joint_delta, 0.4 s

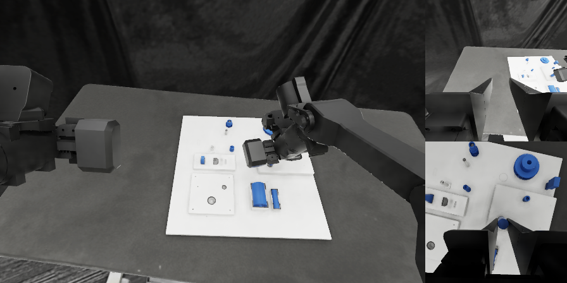R joints 16 127 105 -48 0 0, 492 -109 65, 34 10 -94, 28 -96 0, 13. L joints 0 69 73 -44 0 -1, 351 249 283, 77 0 -63, 1 -100 1, 30. Camera 143 35 547, 62 3 -78, 8 -100 2

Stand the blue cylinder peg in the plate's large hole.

R607460430529501499494 L500500500500500500499
